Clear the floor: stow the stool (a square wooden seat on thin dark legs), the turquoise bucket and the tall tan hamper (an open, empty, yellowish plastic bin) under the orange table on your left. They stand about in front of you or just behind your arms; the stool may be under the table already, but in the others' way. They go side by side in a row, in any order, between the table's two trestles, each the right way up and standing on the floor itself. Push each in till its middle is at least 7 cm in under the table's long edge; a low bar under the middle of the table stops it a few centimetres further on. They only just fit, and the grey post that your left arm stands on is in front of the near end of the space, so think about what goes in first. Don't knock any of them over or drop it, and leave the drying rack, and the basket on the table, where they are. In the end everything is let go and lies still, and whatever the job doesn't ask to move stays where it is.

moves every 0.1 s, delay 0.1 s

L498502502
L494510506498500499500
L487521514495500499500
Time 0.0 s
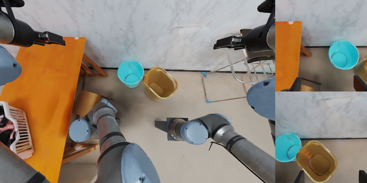C574 R594591327500587549600502497087 L411591331501587549600499500088

L480537523491501498500
L474555532488501497500
L470574540484501496500
L469595546481502496500
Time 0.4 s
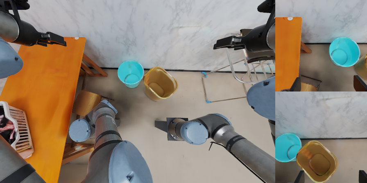C574 R594591327500587549600502497087 L406601336503591542600498499088

L471615549478502496500
L479595538482502497500
L485609537480503498500
L492625534478504499500
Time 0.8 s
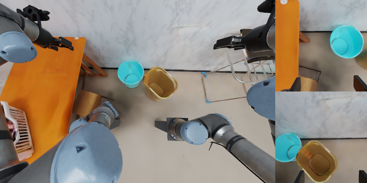C574 R594591327500587549600502497087 L399625347506596527600494498088

L496603526482503500500
L502623523479504501500
L510640517477505502500
L510615511481504502500
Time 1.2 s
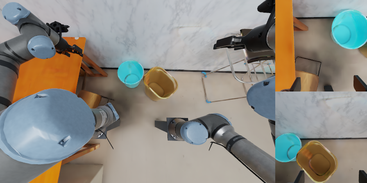C574 R594591327500587549600502497087 L398653354507599510600494496088

L517633503479505503500
L515599499484504503500
L521619490481506504500
L528635478478507506500
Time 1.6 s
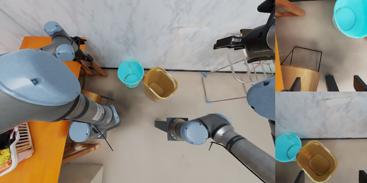C574 R594591327500587549600502497087 L402681355504600494600495493088

L524612479482506505500
L530625467480507507500
L534629454479509508500
L528603460484507507500
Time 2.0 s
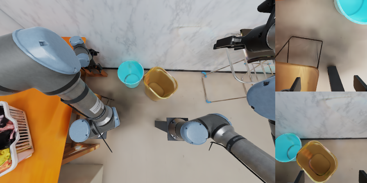C574 R594591327500587549600502497087 L408711349499597477599498488088

L530608448482508508500
L531607438482509509500
L524583448486507507500
L524584439485508508500
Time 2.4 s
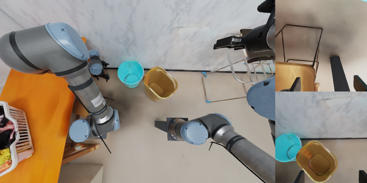C574 R594591327500587549600502497087 L415737337490593463598503481088

L522578435486508508500
L521575431486509508500
L518568432487509508500
L515556440489508507500
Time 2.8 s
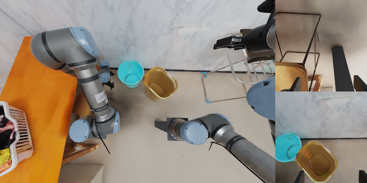C574 R594591327500587549600502497087 L421755322482587454596507474088

L510540454492506505500
L506526469495504504500
L503515482497502502500
L502508490
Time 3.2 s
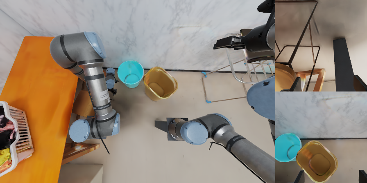C574 R594591327500587549600502497087 L423764312476583450595509469088

L501504495
L501502498
hold
hold
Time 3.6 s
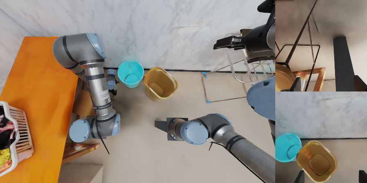C574 R594591327500587549600502497087 L423765310475583449595509469088

hold
L499506500501500501500
L497520499502501504500
L494542498505502508500
L491565493507503512500
L489584485510504516500
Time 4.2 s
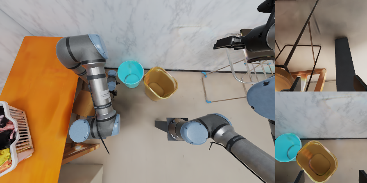C574 R594591327500587549600502497087 L422772310472582451594513468088

L488595475512505518500
L487597466514505519500
L488590458514505519500
L489576457513504517500
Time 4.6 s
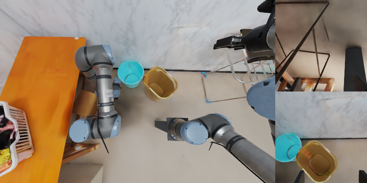C574 R594591327500587549600502497087 L419794304457581461589530466088

L492557463510503513500
L494536474507502508500
L496521484504501505500
L498510492502500502500
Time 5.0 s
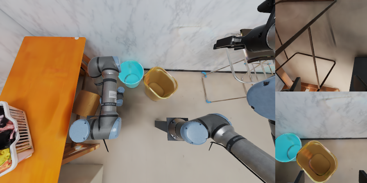C574 R594591327500587549600502497087 L417807295448579468585542467088

L499505497
L500502500
hold
hold
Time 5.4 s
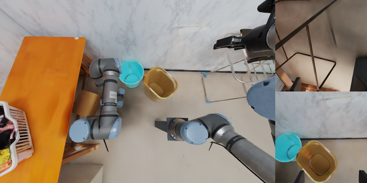C574 R594591327500587549600502497087 L417808295448579469584543468088

hold
L497504502502501501500
L490513506507502505500
L480524509513504509500
L471532509519505514500
L466534505522505517500
L466529499522504517500
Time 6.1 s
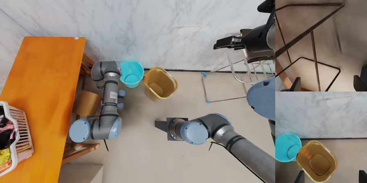C574 R594591327500587549600502497087 L412815297441578480579553471088

L472521495519503515500
L481513494513502510500
L489507495508501507500
L494503497504500504500
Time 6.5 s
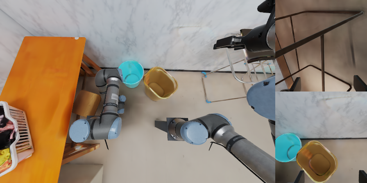C574 R594591327500587549600502497087 L406820296432573492572566478088

L497501498
hold
hold
hold
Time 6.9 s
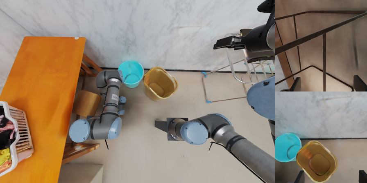C574 R594591327500587549600502497087 L405820296430571493571567479088

hold
hold
L496504500500501499487
L492509500500501499487
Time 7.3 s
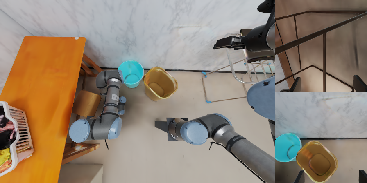C574 R594591327500587549600502497087 L405820296430571493571567479088

L488512500500501499487
L486515500
L486515499500500500494
L486514499
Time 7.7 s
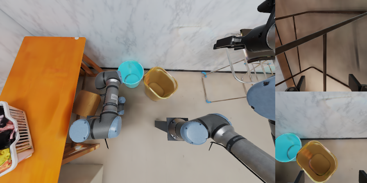C574 R594591327500587549600502497087 L403823296431572494571567478075

L488512499
L489511499
L490510500
L490509500
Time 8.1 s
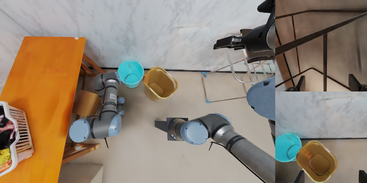C574 R594591327500587549600502497087 L400826295430572494571567479075

L491509500
L492508500
L493508499
L493507499
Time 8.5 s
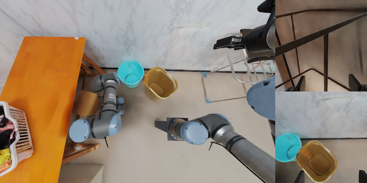C574 R594591327500587549600502497087 L398828295430571494571567479075

L494506499
L494505500
L495505500
L496505500
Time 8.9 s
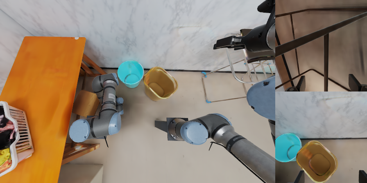C574 R594591327500587549600502497087 L396829295430571494571567479075

L496504500
L497504500
L497504500
L497503500
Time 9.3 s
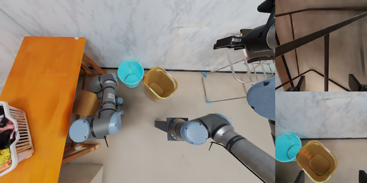C574 R594591327500587549600502497087 L396830295430571494571567479075

L497503500
L497503500
L497503500
L497504500
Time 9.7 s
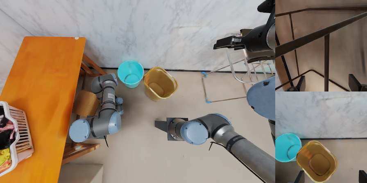C574 R594591327500587549600502497087 L395831295430571494571567479075

L497504500
L497504500
L497503500
L498502500500501499460
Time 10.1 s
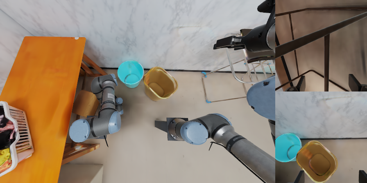C574 R594591327500587549600502497087 L394832295430571494571567479075

L498501500500501499460
L499501500500501500460
hold
L500500500500500500460
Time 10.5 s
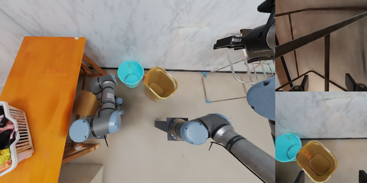C574 R594591327500587549600502497087 L394832295430572495571567478049

L500500500500500500460
L500500500500500500466
L500500500500500500466
L500500500500500500471
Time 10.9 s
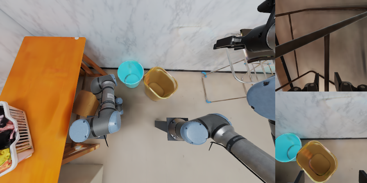C574 R594591327500587549600502497087 L394832295430572495571567478016

L500500500500500500484
L501501500500500499488
L501501500500500499488
L501501500500500499488
L501501500
L501501500
L501501500
L501501500
L501501500
L500501500
L500501500
L501501500
L500499505
